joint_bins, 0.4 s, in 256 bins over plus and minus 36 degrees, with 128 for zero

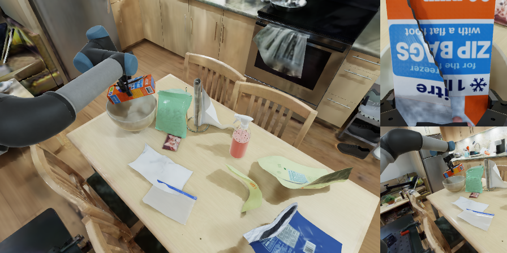R joints -153 -33 44 -107 -105 70, 741 453 231, 20 -18 -96, -69 -72 -1, 74. Camera 298 -327 917, 49 45 -75, 67 -74 0

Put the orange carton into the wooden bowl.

129 129 126 129 128 127 101
